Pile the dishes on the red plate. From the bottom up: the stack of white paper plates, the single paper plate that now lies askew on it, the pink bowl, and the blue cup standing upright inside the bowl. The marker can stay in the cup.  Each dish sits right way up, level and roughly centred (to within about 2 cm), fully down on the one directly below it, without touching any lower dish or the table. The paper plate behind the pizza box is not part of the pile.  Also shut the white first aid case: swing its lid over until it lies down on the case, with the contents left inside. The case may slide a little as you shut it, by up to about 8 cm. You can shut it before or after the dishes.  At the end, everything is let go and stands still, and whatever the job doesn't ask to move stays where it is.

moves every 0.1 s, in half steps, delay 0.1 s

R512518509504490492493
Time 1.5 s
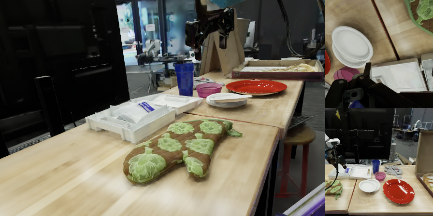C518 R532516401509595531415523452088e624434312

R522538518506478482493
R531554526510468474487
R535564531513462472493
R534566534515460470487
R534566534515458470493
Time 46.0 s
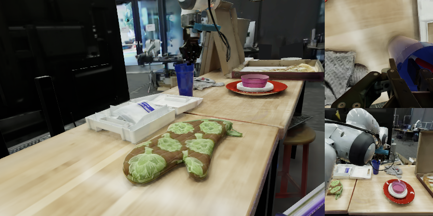C518 R530535490497600493426493433024e599449396

R495508517504502505500
R495506517504502505476
R495506517504502505476
R496504514504502505479
R495504509502502503489
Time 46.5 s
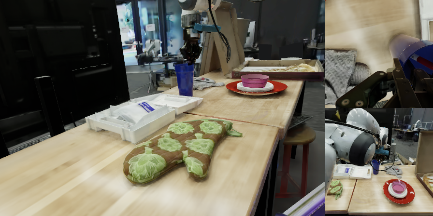C518 R530535491496600494426493433009e599449396

R495502504501500502495
R496504501500500500495
R496504501500500500495
R496504501
R496504501
R496504501
R496504501
R497504502
R497504502
R497460502
R497416502
R521384501
R550364496497502500495
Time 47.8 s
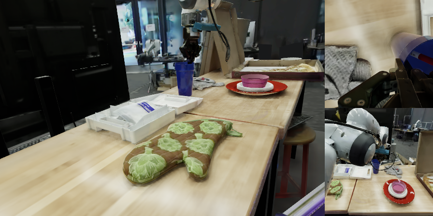C518 R529532493495600496426494433005e599449395

R581388490
R599420486
R604450480494500502495
R604470474492498503495
R605478468492498503495
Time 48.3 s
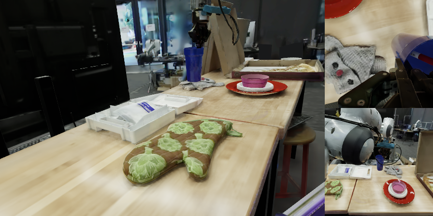C518 R542518496496600498423496436005e603445391

R604476467492498503495
R604474467495498504495
R603472470
R601472469
R599474470498498504495
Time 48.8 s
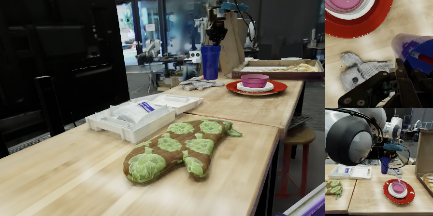C518 R561517496497600496422495437005e609441387

R597474472
R594474474
R593474475499498506495
R594474477499498506495
R591474477501498507495
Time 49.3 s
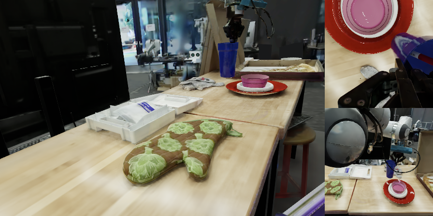C518 R580516495498600495421495439005e613438382

R591474477501498507495
R591474477501498507495
R590474478501498507495
R587486478501498507495
R585498479501498507495
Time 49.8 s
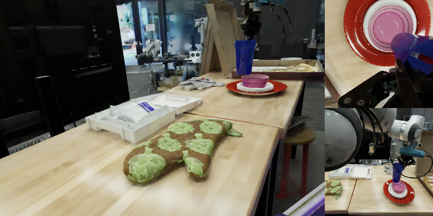C518 R597515495498600495420495440005e616436379

R568502480501498507495
R541520481501496507495
R516530482501496507495
R499536483501494507495
R493524485501494507495
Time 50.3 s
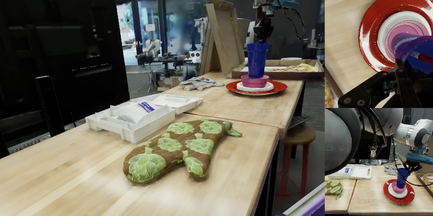C518 R611520494498600495419495441005e618436378

R493520488501496507495
R495514491502496506495
R495514494503496508495
R495512494502496506495
R497510492501496507495
